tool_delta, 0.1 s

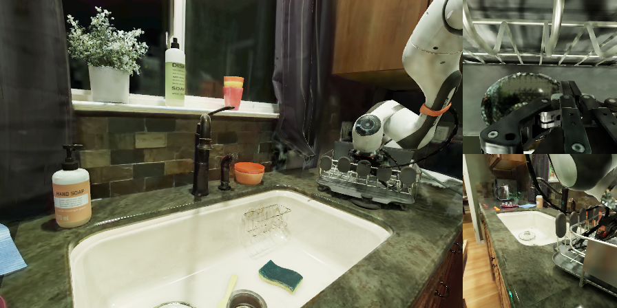R 595 179 951, 50 47 73, -83 1 56, 4. Camera 280, 1 19 98, 100 -7 0

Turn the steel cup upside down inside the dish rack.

R508502508499500500497
